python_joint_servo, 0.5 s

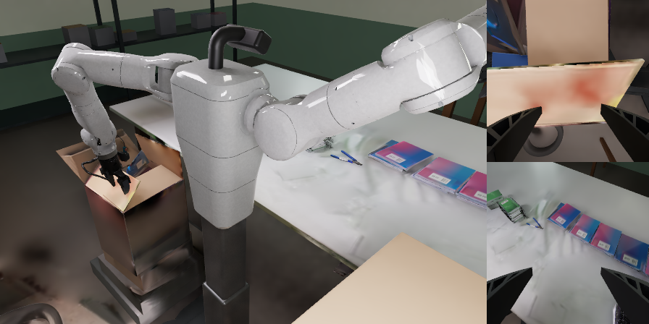R joints 88 -37 -85 -86 88 47 50, 459 -369 449, 50 31 -81, 52 -85 0, 89. L joints 10 46 55 -91 -54 11 -21, -96 557 -55, 13 3 -99, 13 -99 -1, 90. Camera -534 -645 779, 58 63 -52, 74 -68 0
right.servo_j([1.532, -0.644, -1.482, -1.509, 1.529, 0.823, 0.865])
right.gripper.move(0.089)
left.servo_j([0.167, 0.795, 0.965, -1.592, -0.936, 0.188, -0.367])
left.gripper.move(0.090)

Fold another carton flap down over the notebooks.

right.gripper.move(0.090)
left.servo_j([0.044, 0.718, 1.062, -1.520, -0.950, 0.235, -0.338])
